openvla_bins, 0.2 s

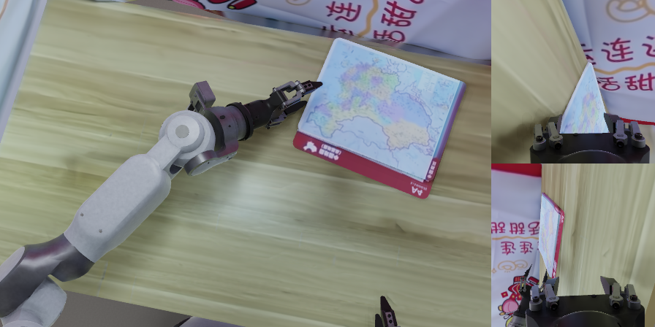R 233 253 1017, -6 -75 66, 3 66 75, 65. L 127 -136 1152, 77 -33 54, 37 -46 -81, 65. Camera 1110, 0 -27 -96

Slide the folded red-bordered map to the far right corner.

128 128 128 128 128 128 184 142 136 126 129 130 131 186
